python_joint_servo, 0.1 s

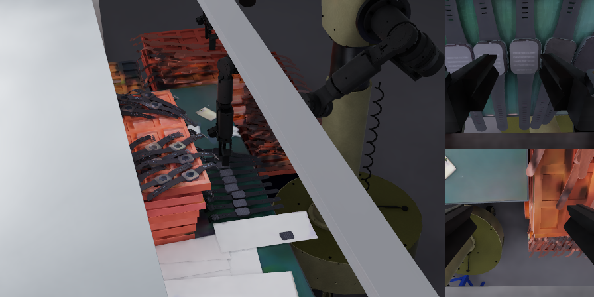R joints -51 59 86 -105 41 139 18, 457 -425 193, 0 -2 -100, -3 -100 2, 78. L joints -131 -106 148 -62 -26 96 -57, 525 117 49, 1 0 -100, -3 -100 0, 43. Torso joints 155. Base. Camera 924 1881 1364, -18 -80 -58, -98 22 0
right.servo_j([-0.895, 1.034, 1.497, -1.836, 0.710, 2.419, 0.307])
right.gripper.move(0.078)
left.servo_j([-2.285, -1.842, 2.587, -1.074, -0.457, 1.670, -0.994])
left.gripper.move(0.043)
torso.move(0.155)
base.move(0.000, 0.000, 0.000)

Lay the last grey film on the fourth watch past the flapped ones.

left.servo_j([-2.229, -1.717, 2.575, -1.294, -0.468, 1.762, -1.013])
left.gripper.move(0.045)
base.move(0.000, 0.000, -0.001)
